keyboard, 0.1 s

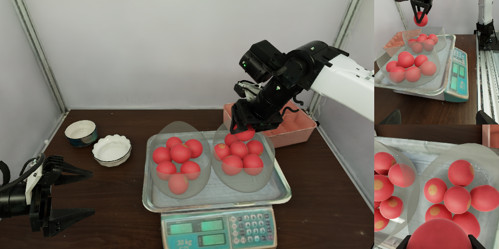R 146 402 468, -27 91 30, 94 19 28, 55. L -197 403 276, 90 30 33, 30 14 -94, 79. Camera 657, 0 64 77, 100 0 0

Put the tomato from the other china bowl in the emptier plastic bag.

R> x2
